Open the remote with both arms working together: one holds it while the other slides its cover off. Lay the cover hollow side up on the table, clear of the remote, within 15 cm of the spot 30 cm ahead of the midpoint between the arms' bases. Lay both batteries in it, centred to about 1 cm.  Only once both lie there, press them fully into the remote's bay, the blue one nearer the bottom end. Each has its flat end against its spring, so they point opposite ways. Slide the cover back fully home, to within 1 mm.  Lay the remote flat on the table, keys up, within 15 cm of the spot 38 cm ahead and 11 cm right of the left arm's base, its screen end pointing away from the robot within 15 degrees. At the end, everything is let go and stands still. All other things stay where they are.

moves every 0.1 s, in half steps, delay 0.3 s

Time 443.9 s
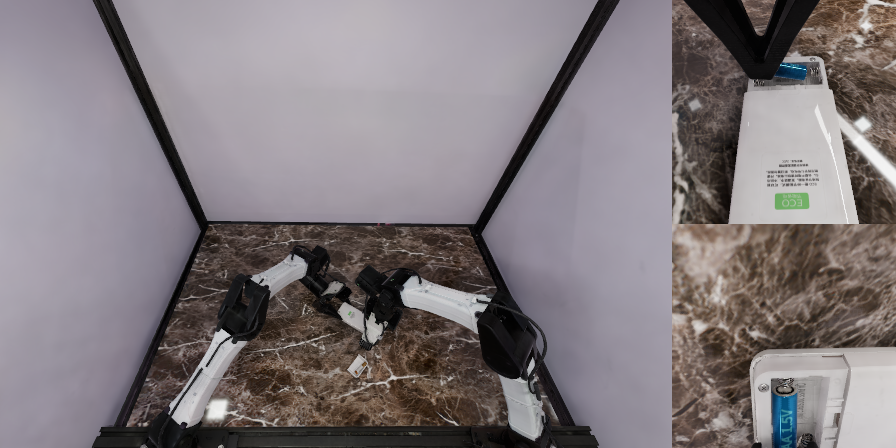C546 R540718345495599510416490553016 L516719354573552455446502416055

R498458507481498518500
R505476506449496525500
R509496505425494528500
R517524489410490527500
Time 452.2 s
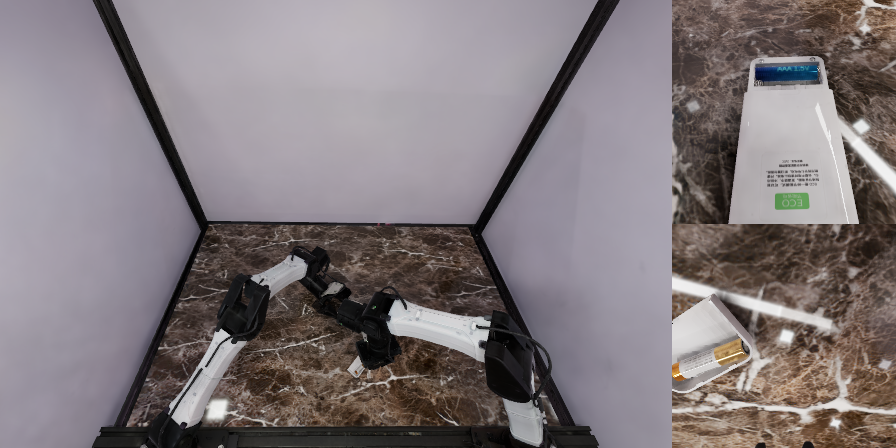C546 R533710311512599489597491522014 L516719354573551454446501416055

R477512528548622477500 L501498504
R493518531541594481500 L501498504
R512518534529562485500 L502498503
R517516538521538488500 L502498503
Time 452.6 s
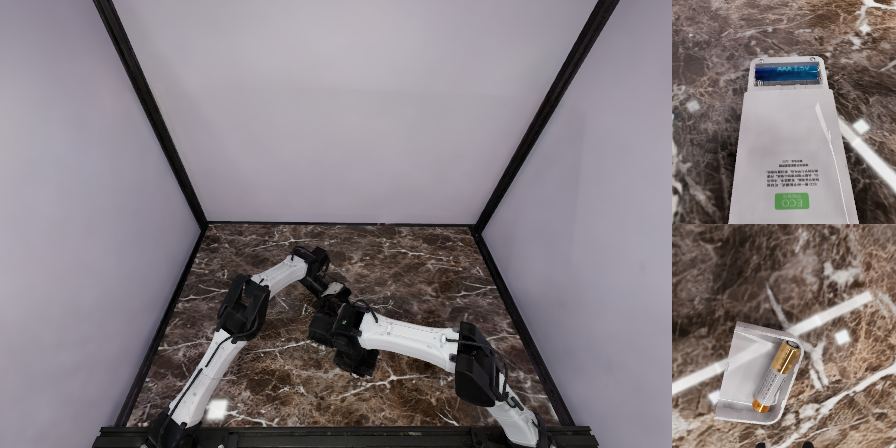C546 R521713309519598498587482453014 L516719354573551454446501416055

R517506538517520492500 L502498503
R516502536514512492500 L502498503
R514502535512506493500 L502498503
R514502535511504491500 L502498503
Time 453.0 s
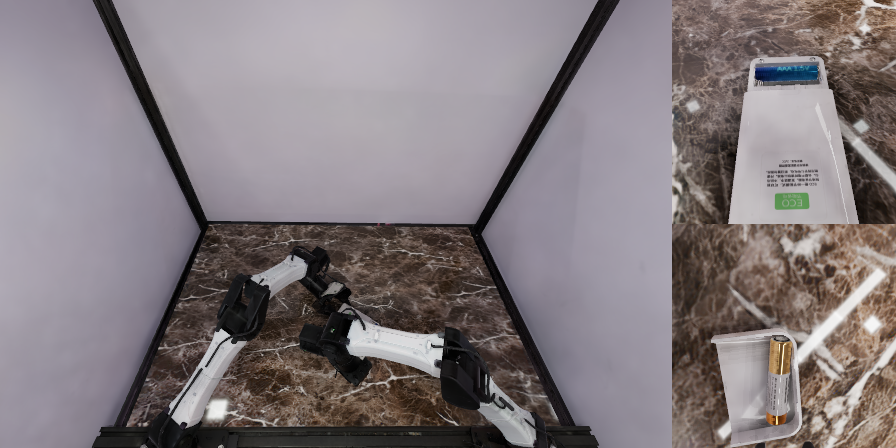C546 R520716309524597500568483428014 L516719354573551454446501416055

R514502535509502493500 L501498504
R514502535509502493500 L501498504
R512500531508502494500
R508498524506502495500
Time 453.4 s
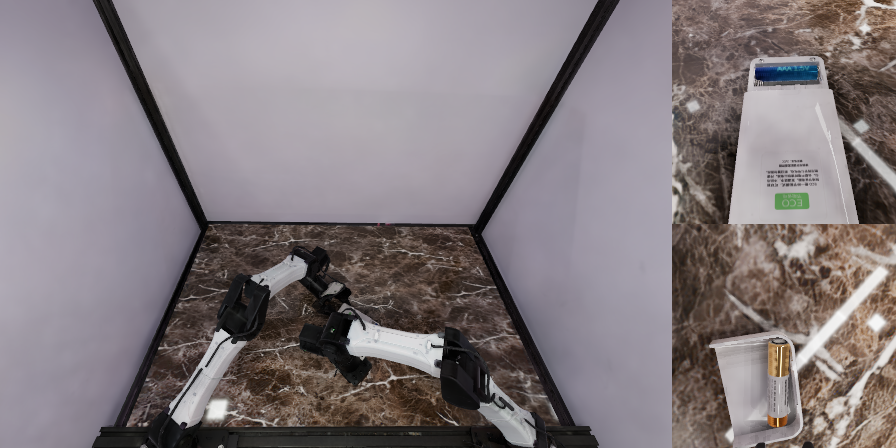C546 R520716310525597501566484426014 L516719354573551454446501416055

R506494518
R504492512
R504494505
hold
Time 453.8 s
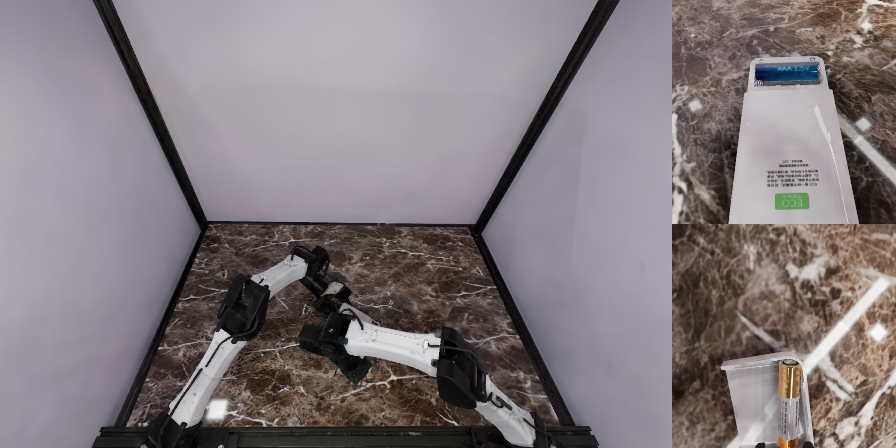C546 R521717312527596505565485426014 L516719354573551455446502416055

hold
R499502496
R499502496
hold
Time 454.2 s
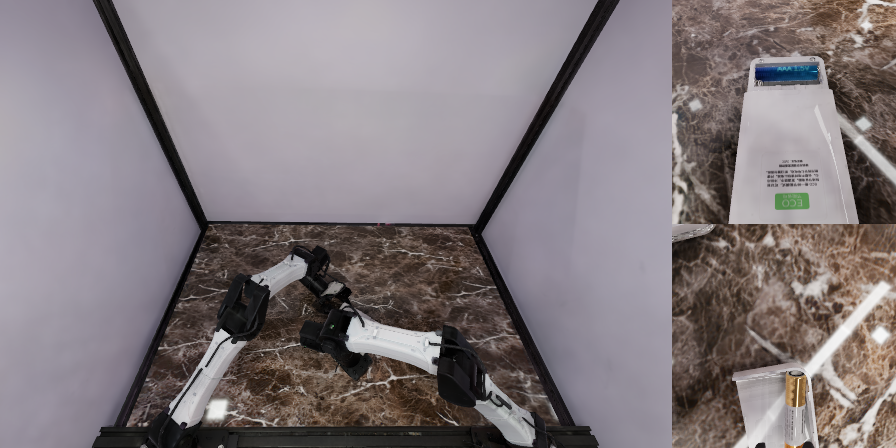C546 R521716314528596506565485425014 L516719354573552455446502416055

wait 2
R501512494499500498500
R504520492496500495500
R505522493
R506526495495502494500
R506524495496502495500
R505520493
R504520492496500495500
R505522493496500495500
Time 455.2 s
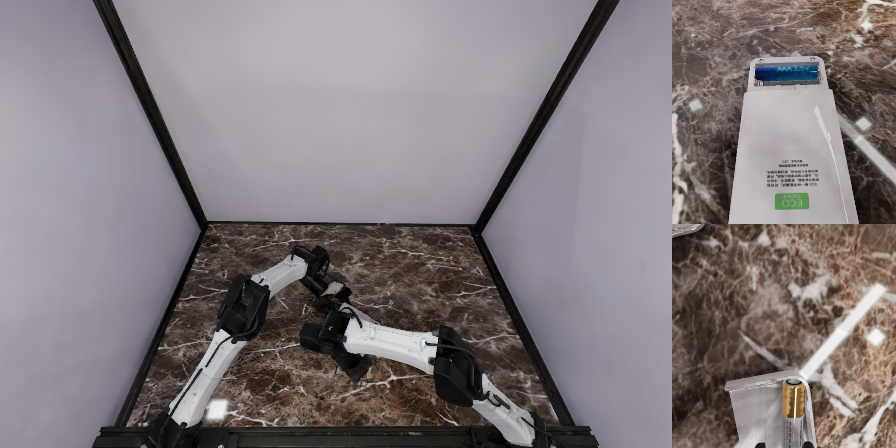C546 R522718314530595505564483425014 L516719354573552455446502416055

R503522495496500495500
R502514496
R500506497
R500506497
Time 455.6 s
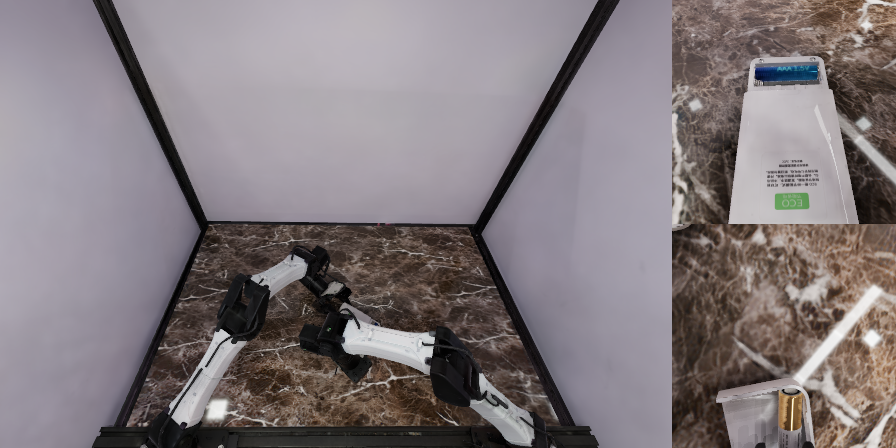C546 R523720313532595504564481425014 L516719354573552455446502416055

R500506497
R500506497
R500506497
R500506497
R500506497
R500506497
R500506497
R500504497
R500504497
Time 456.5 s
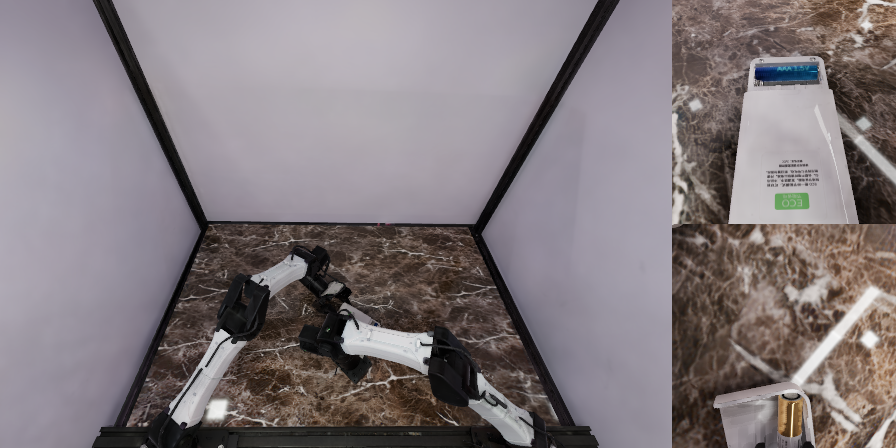C546 R523721313533594504564481425014 L516719354573552455446502416055

R500506497
R500504497
R500504497
R500506497498500501486
R500506497498500501486
R497492500501500504492
R493478501502500509493
R490456503505500513493
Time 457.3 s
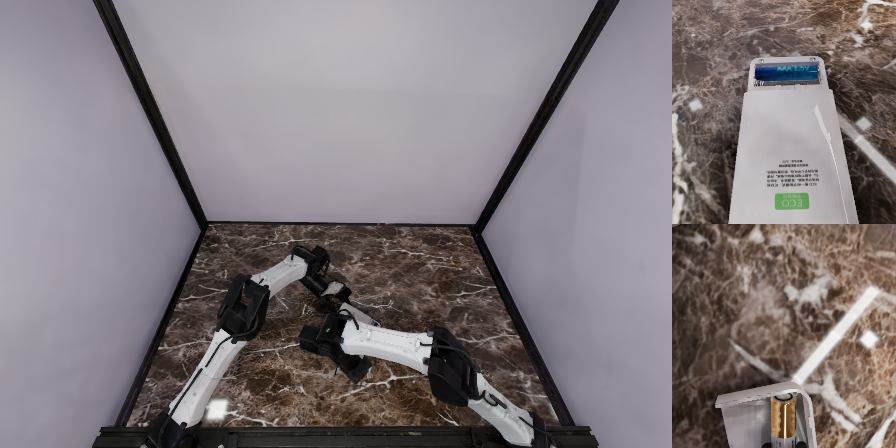C546 R523721313533594504564481425009 L516719354573552455446502416055

R485436504508500519493
R482414506510500525493
R479394509512500531493
R488398530510496535493
R503416549506490536493
R521440582504478540493
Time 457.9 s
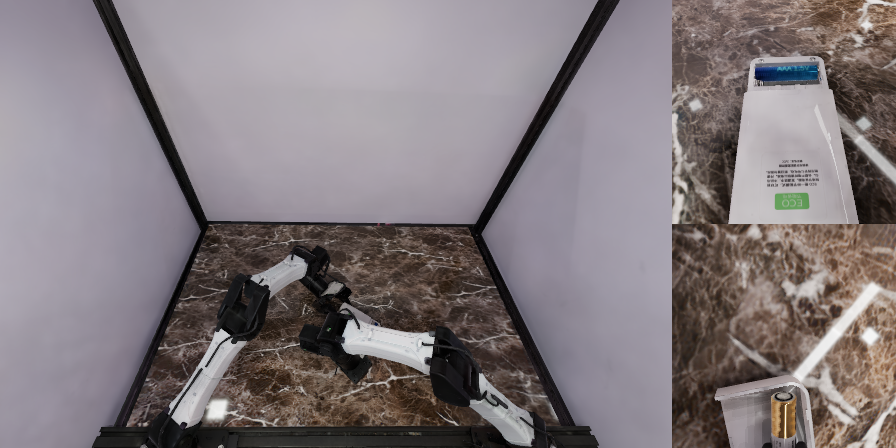C546 R522719313530595503564482425009 L516719354573552455446502416055

R533454617504470548493
R529462627511462553493
R516462627517456558493
R494472599522458551493
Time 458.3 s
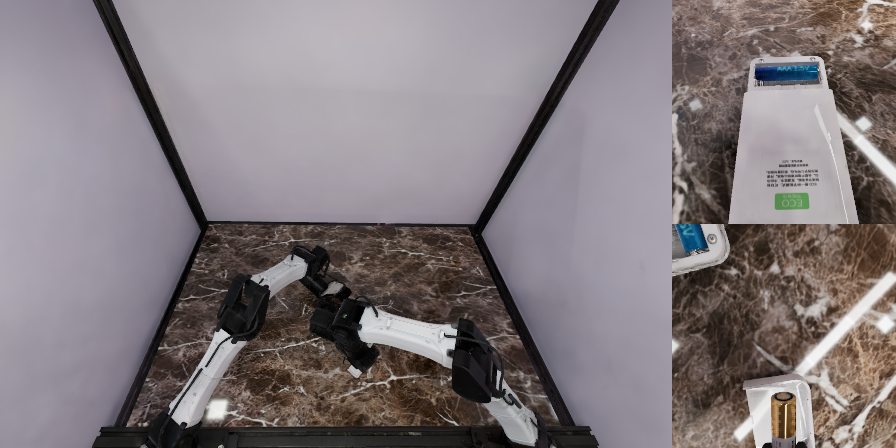C546 R527713320518598501568489428009 L516719354573552455446502416055

R478482573523462543493
R467486546522472531493
R468484530520480525493
R471478525517488522492
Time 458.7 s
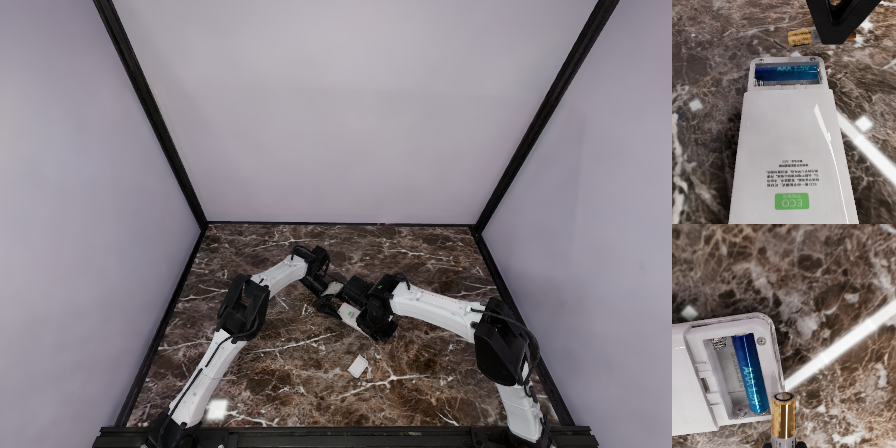C546 R534715335502600502576500435009 L516719354573552455446502416055

R473478521516492518492
R473478521514494517492
R473478521514494517492
R474478523514494517492
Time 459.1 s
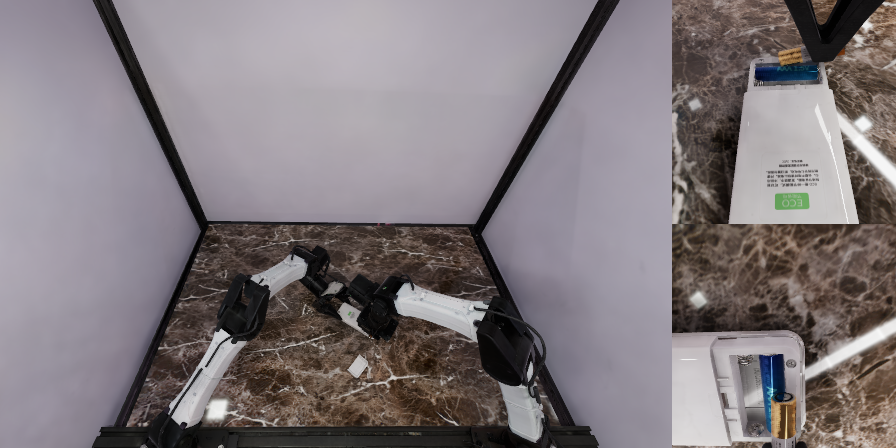C546 R534716336497600505581505442009 L516719354573552455446502416055

R473478521514494517492
R473478521514496517492
R473478521512498516492
R473478521511498514492
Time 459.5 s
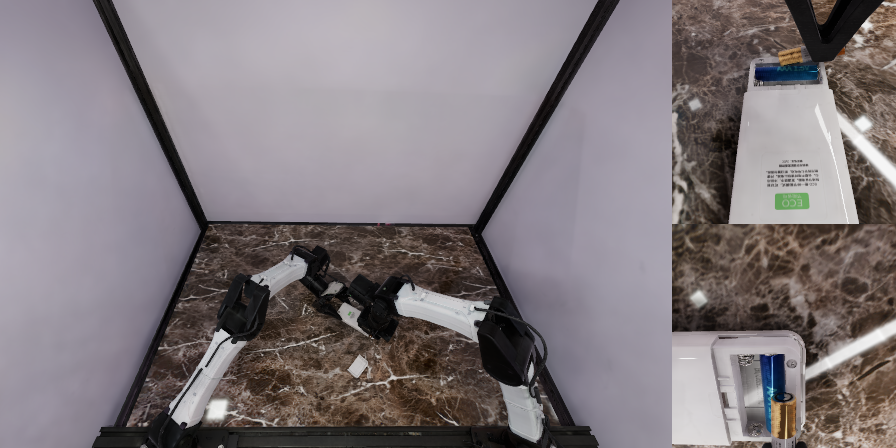C546 R534716336496600506582506443009 L516719354573552455446502416055

R478480517509500511492
R498486504
R510488497
R512488496
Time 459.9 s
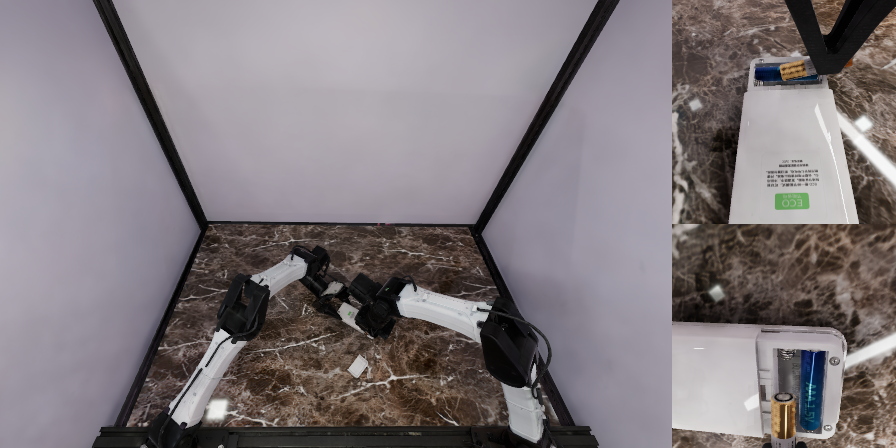C546 R529715339489599510582515445009 L516719354573552455446502416055

R512490496
R513494495498502494492
R510496497
R506496501
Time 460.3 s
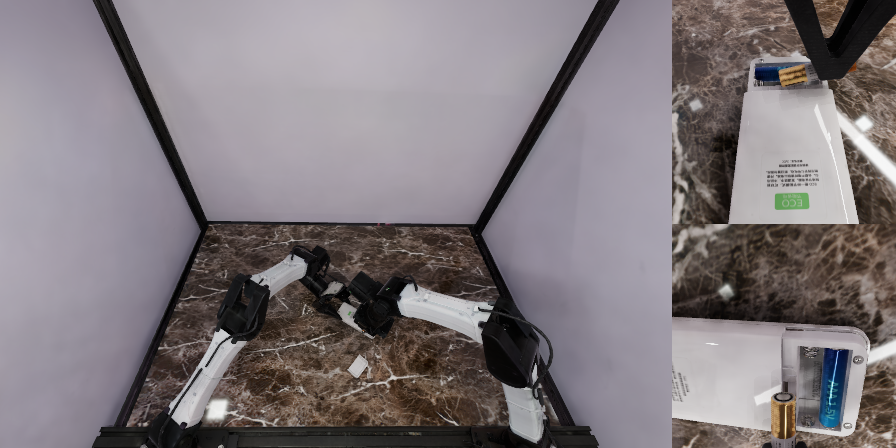C546 R529714339487599511582517445009 L516719354573552455446502416055

R502496503
R499496506
R498496507
R498498507
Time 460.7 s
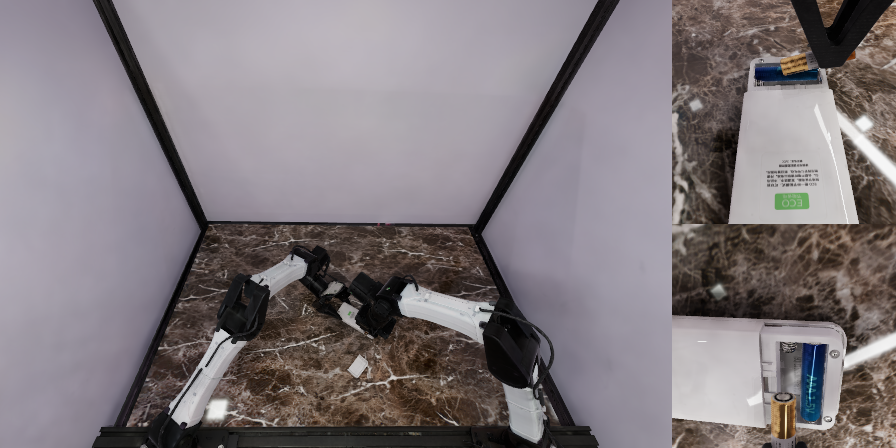C546 R530714338489599509582514445009 L516719354573552455446502416055

R498498504
hold
hold
hold
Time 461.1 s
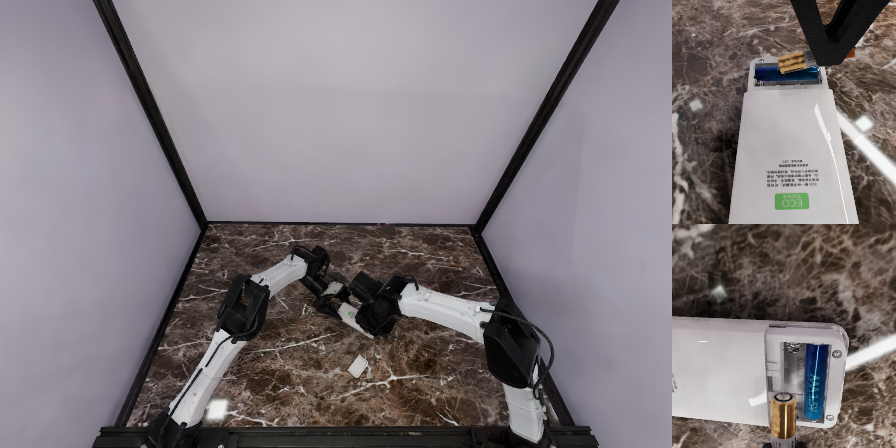C546 R530713339489599510582514445009 L516719354573552455446502416055

R502504506
R504506512499500498492
R504508512
R505510509
R506520501496498495492
R506528495492498493492
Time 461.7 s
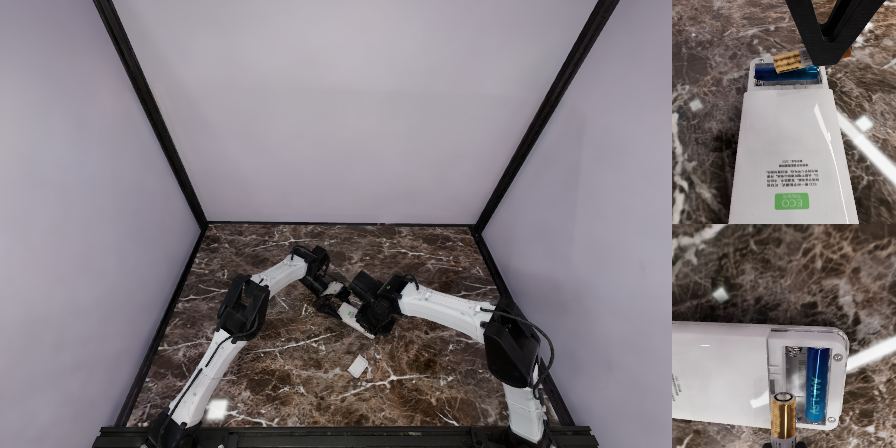C546 R530712340489599511581516444009 L516719354573552455446502416055

R505532493492498493492
R507538492491498492492
R507542492491498492492
R508546491490498490492
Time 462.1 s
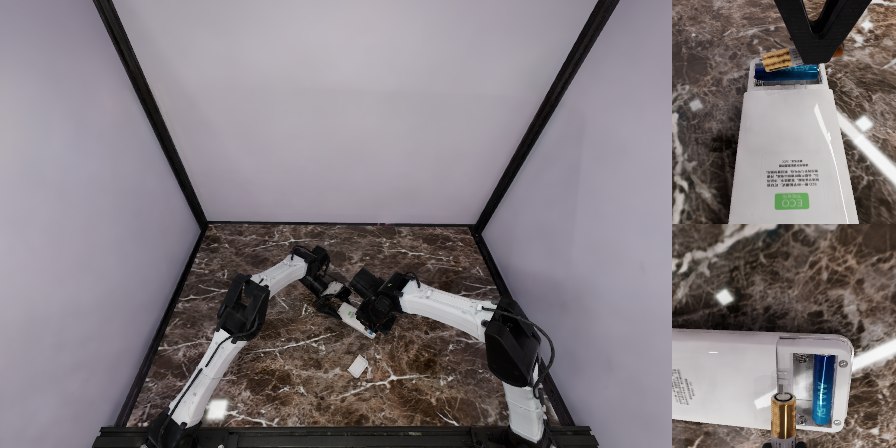C546 R530712341489599511581516444009 L516719354573552455446502416055

R507544492491498492492
R507538492491498492492
R505534493494498492492
R505532493494498492492
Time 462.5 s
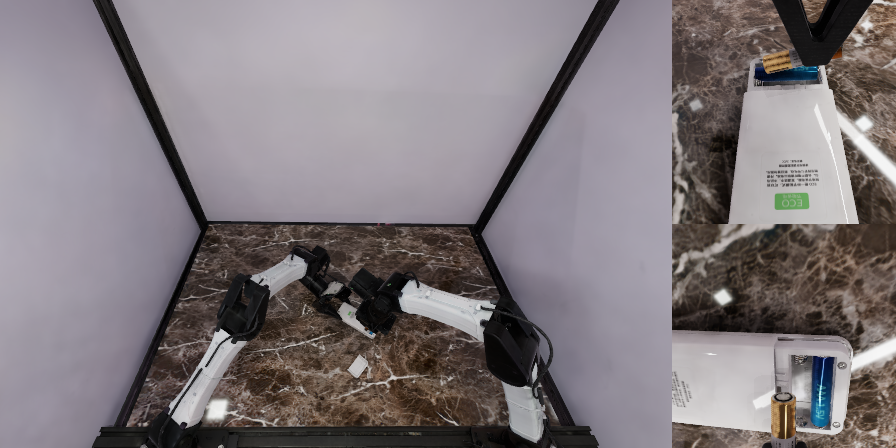C546 R530713341489599511581515444009 L516719354573552455446502416055

R505534493494498492492
R505530493495498494492
R505520496496498495492
R503506498
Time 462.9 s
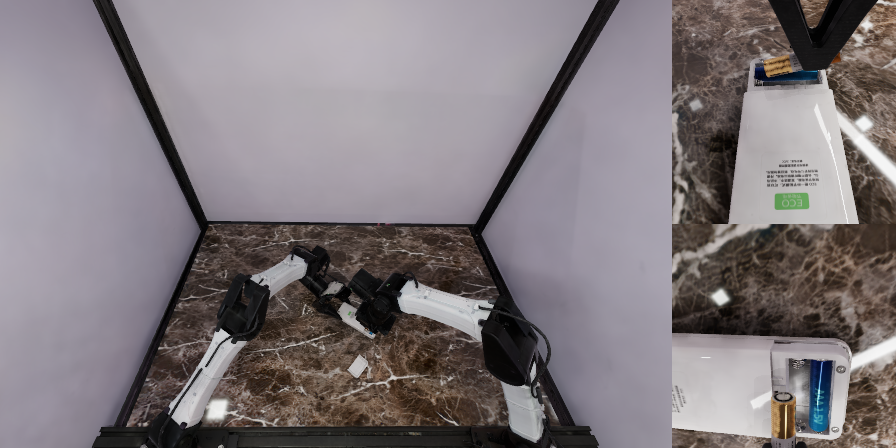C546 R531715340491599509581513443009 L516719354573552455446502416055

hold
hold
R500498500500498500514
R500496500501498502506
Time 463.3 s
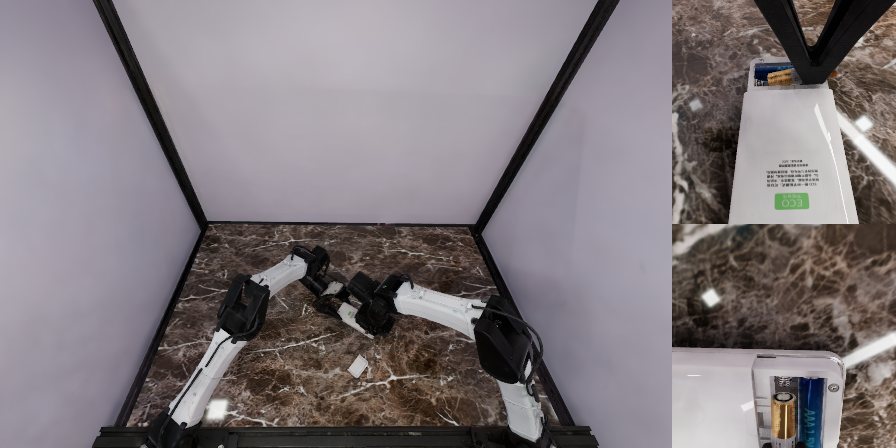C546 R531717340493599508582510443009 L516719354573552455446502416055

R498482501502498503505
R495468504505500506500
R494456505507500509500
R492444506510500513500
R490452500525500490500
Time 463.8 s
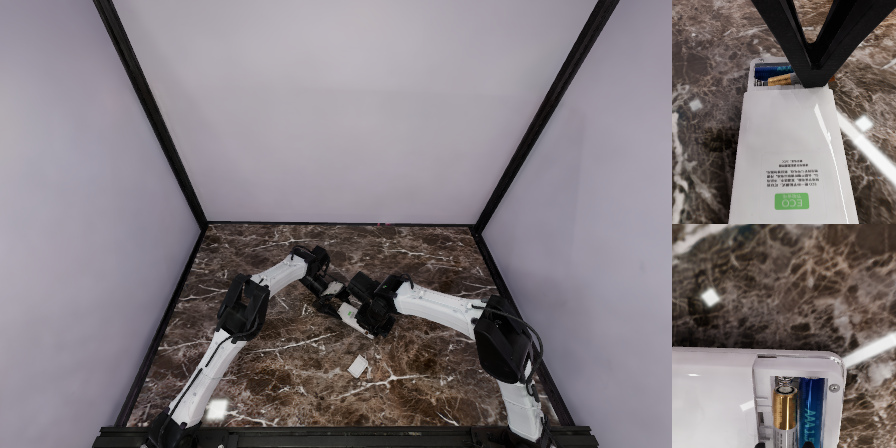C546 R531717340493599508582510444015 L516719354573552455446502416055

R492464493541502468500
R493480488551502452500
R492492481552504444500
R508506491537508456500
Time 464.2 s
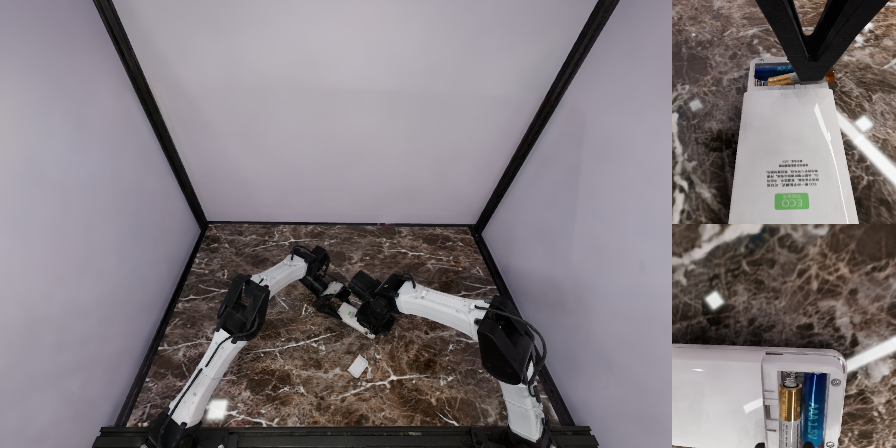C546 R531715341494599512582512444015 L516719354573552455446502416055

R522506506525512470500
R527494512516512485500
R518484514512510493500
R513486510508506497500
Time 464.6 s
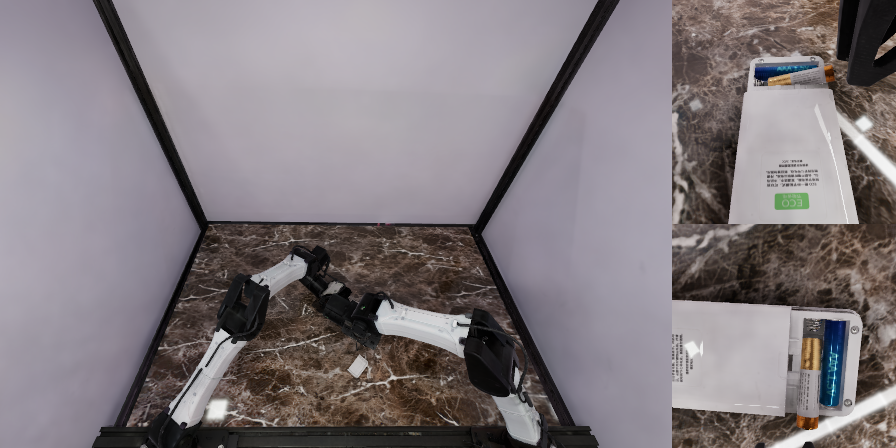C546 R527715337514594532586505449015 L516719354573552455446502416055

R509488508506506498500
R505490506504504499500
R504490505
R500492503
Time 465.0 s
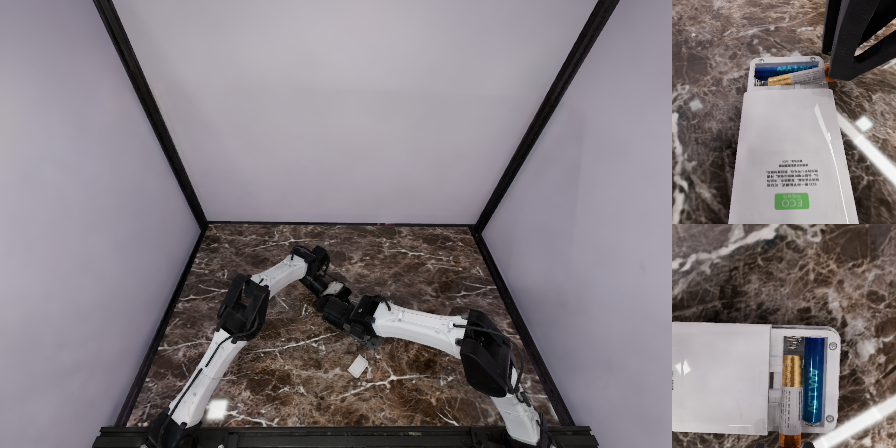C546 R529715338519592535585503447015 L516719354573552455446502416055

R500496503
R498496501
hold
hold
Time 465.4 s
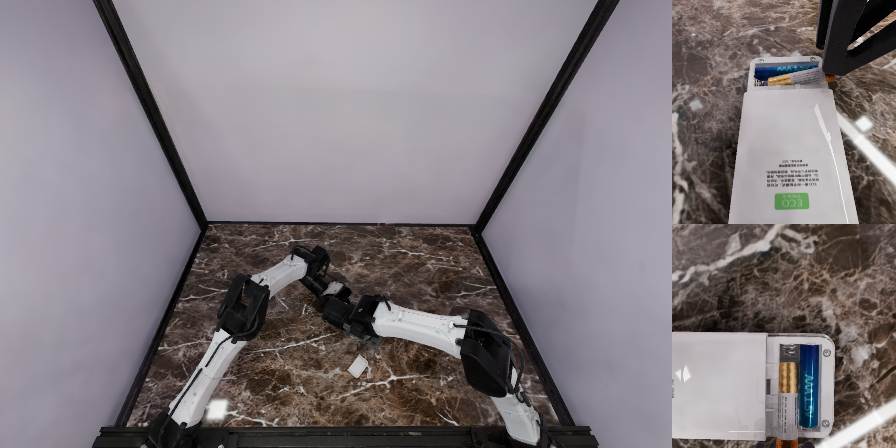C546 R530714338520591537584503446015 L516719354573552455446502416055

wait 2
R498504497500500500492
R498510494498500497492
R499518493496500495500
R501528492497500492500
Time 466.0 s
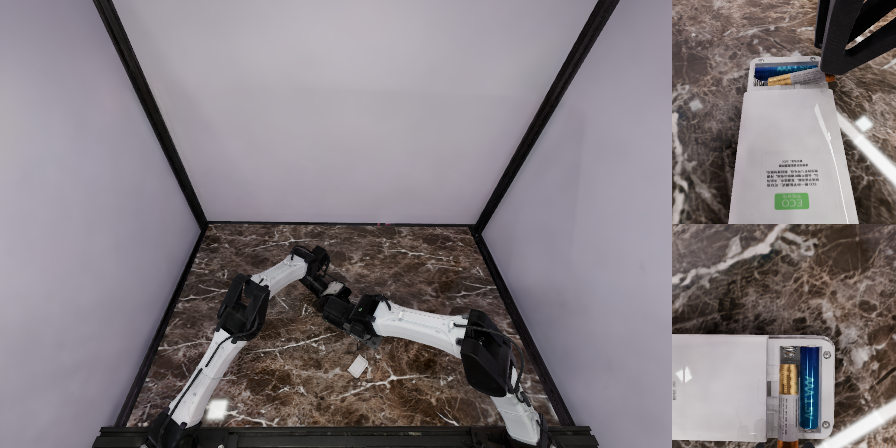C546 R530714339520591537584503446013 L516719354573552455446502416055

R504534492495500491500
R507536492495500491500
R508532497497500492500
R508526501
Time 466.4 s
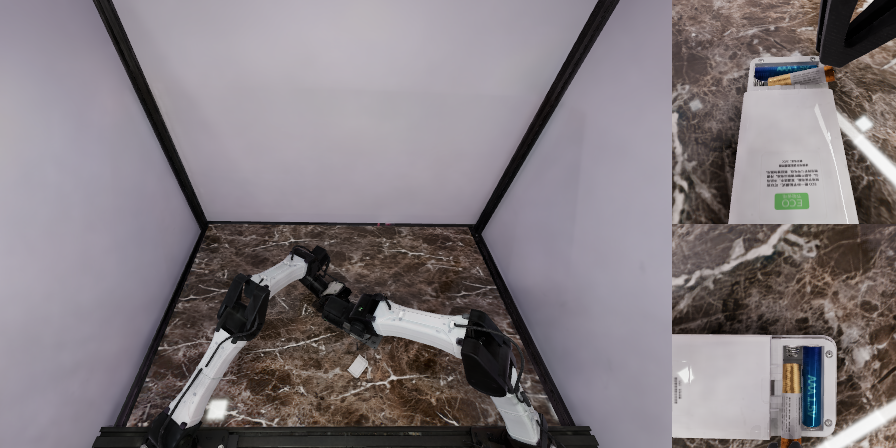C546 R530714339520591537584503446004 L516719354573552455446502416055

R511526504
R511528504
R512528509498500497500
R515530509
R513530507499498498500
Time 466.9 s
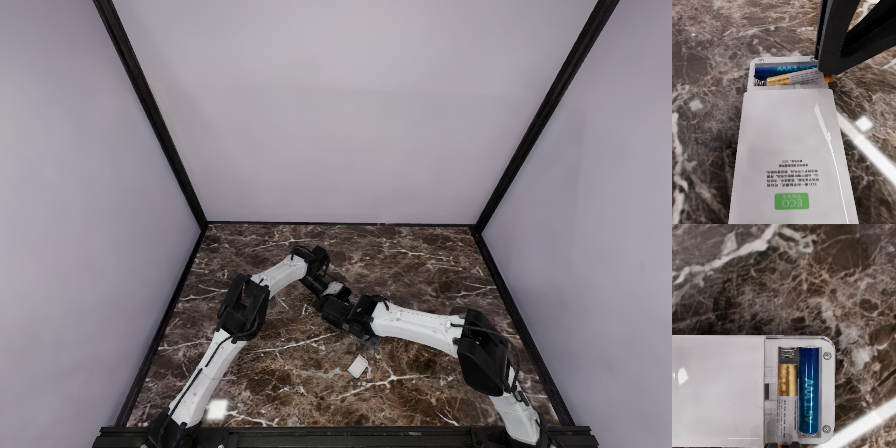C546 R530715339522591536584502445004 L516719354573552455446502416055

R514532505
R513530500498496497500
R509528495496496498500
R508528491493496498496
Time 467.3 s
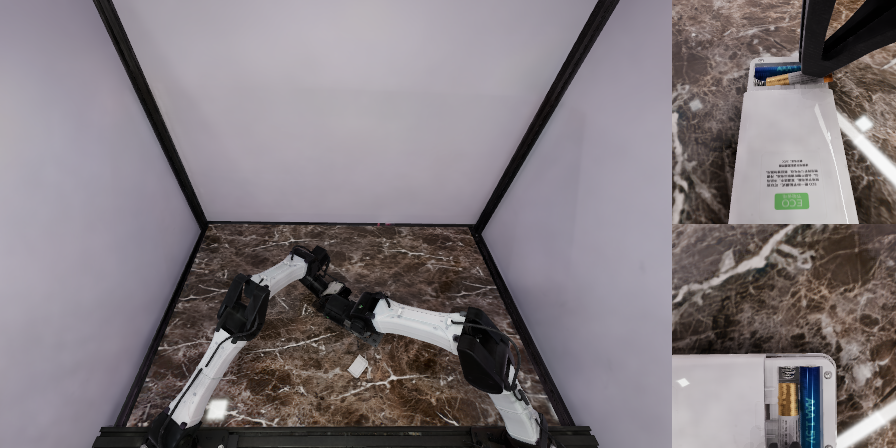C546 R532716341522590537583503444004 L516719354573552455446502416055

R507528489493496498500
R506528488493496498500
R505526486493496498500
R505526486493496498500
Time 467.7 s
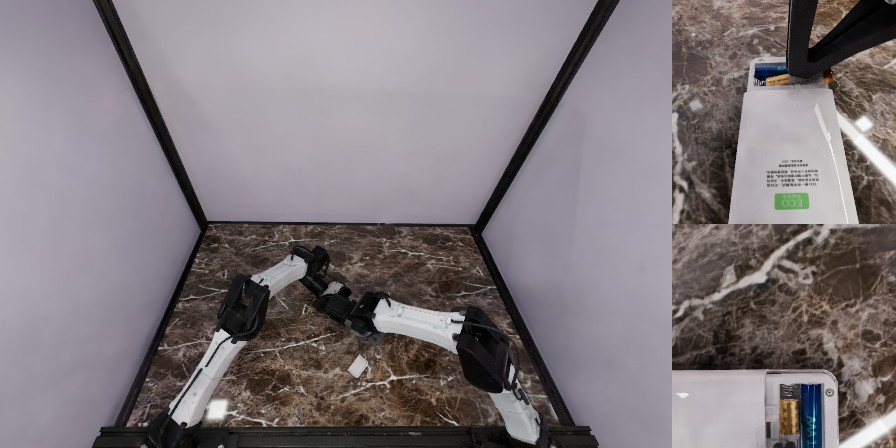C546 R532716342522590538583503444000 L516719354573552455446502416055

R505526486493496498500
R505524486492498496500
R505524486492498496500
R505524486492498496500
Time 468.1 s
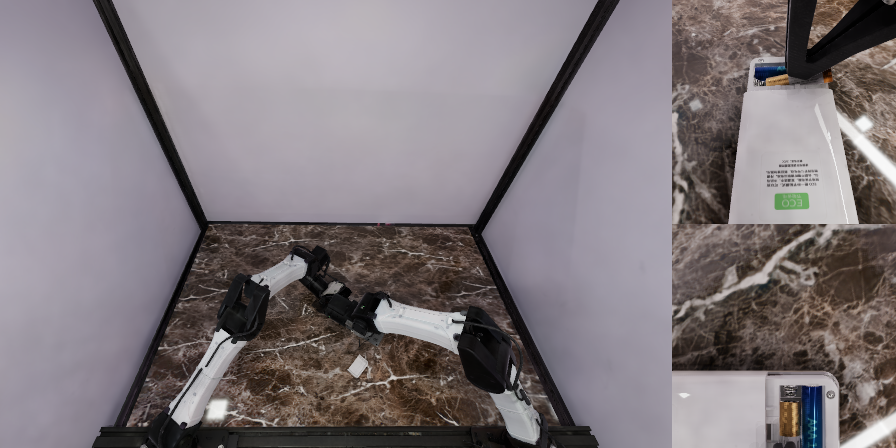C546 R532716343521590539583504445000 L516719354573552455446502416055

R505524486492498496500
R506524488492500496500
R506522488492500496500
R506522488492500496500
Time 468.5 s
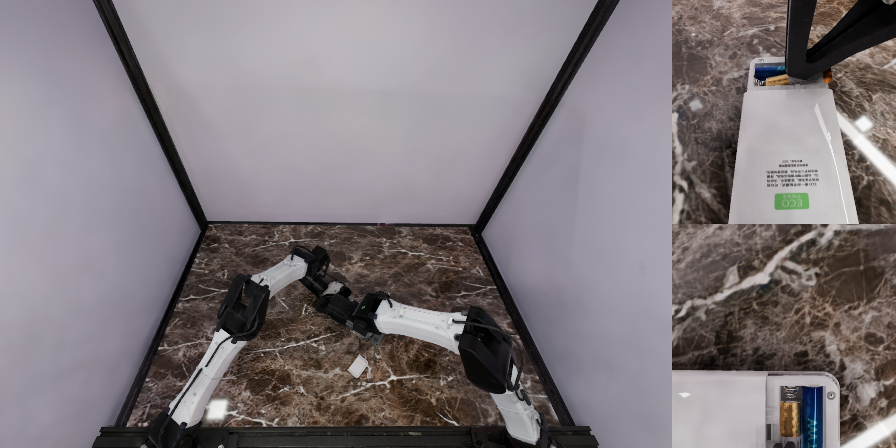C546 R532716343521590539584504445000 L516719354573552455446502416055

R506522488492500496500
R506522488492500496500
R506522488492500496500
R506522488492500496500
R506522488492500496500
R506522488492500496500
R501504494497500500514
R498484501502500503514
R494468502505500506513
R499454498505500509500
R497448500505500509500
R496440501506500511500
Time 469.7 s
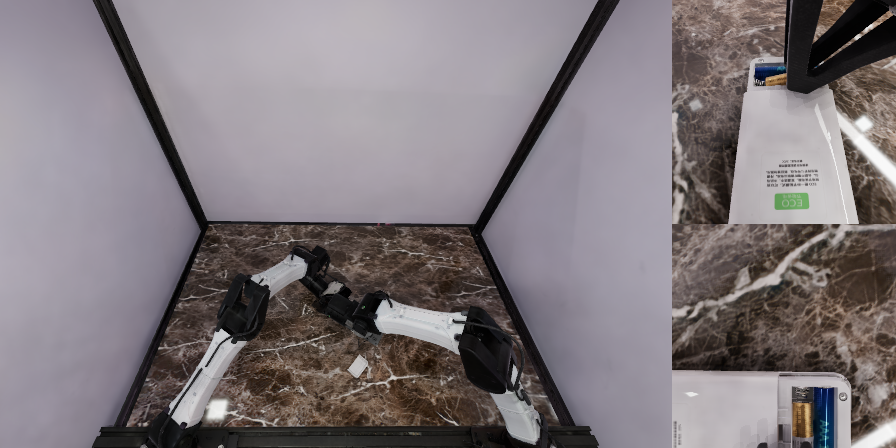C546 R531716343519589540584506445013 L516719354573552455446502416055

R486462485499500506500
R484486467493498498500
R487488470493500498500
R486484478
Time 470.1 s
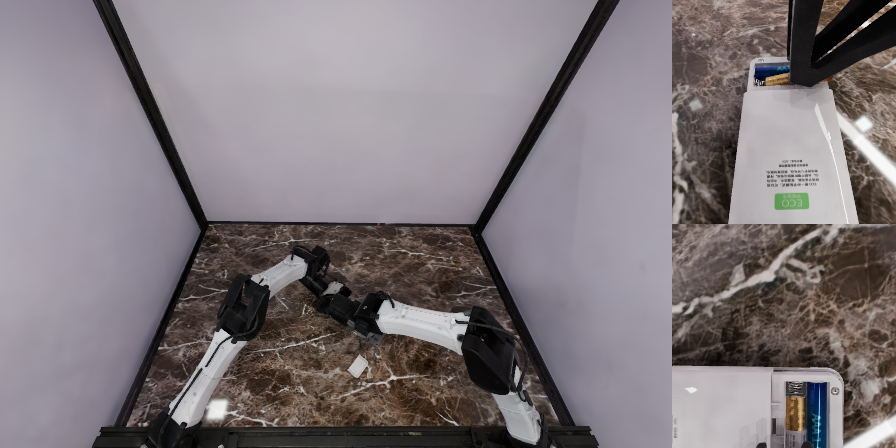C546 R532715342519590539584507445014 L516719354573552455446502416055

R483482491
R484478500
R484478502
R484478502
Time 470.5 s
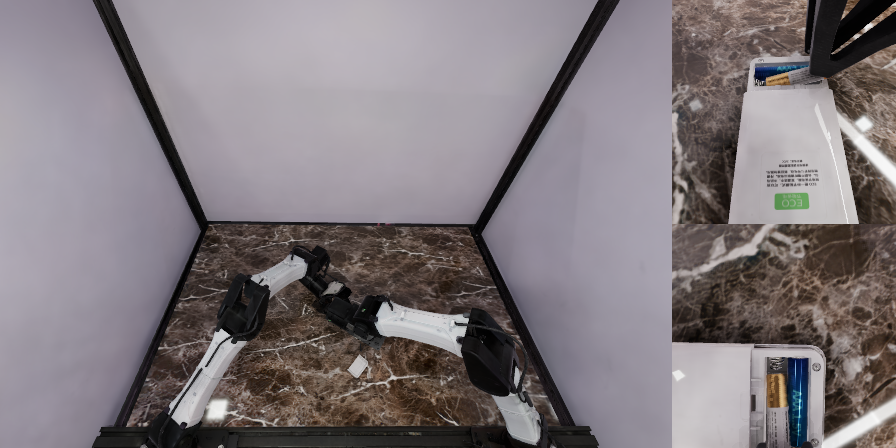C546 R532716339520591535584502446014 L516719354573551455446502416055

R486480501
R490488500
R497494500
hold
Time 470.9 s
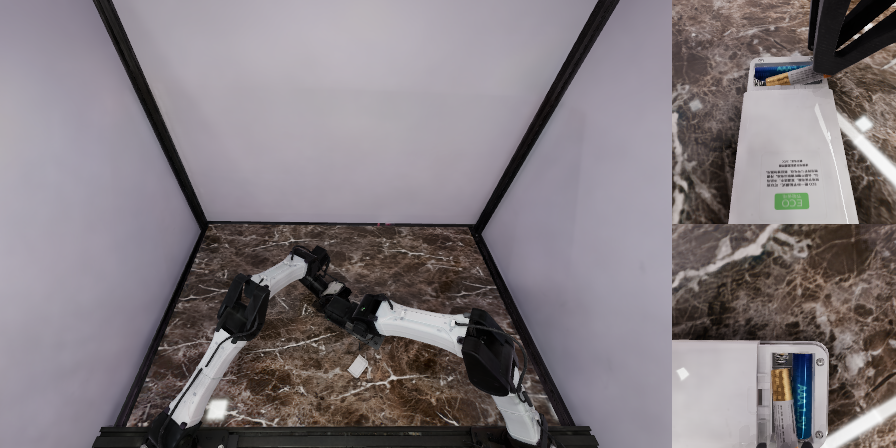C546 R531714339519591536584503446014 L516719354573551455446502416055

hold
hold
R501500504
hold
